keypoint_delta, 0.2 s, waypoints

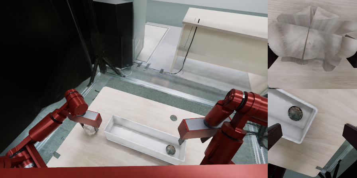R 249 557 193, 0 100 0, 100 0 9, 93. L -245 695 311, -1 100 -1, 96 1 -26, 73. Base. Camera 727, 0 75 66, 100 0 0

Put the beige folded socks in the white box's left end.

R500500500495500500504500501 L500469500495499501504499498 B500500500
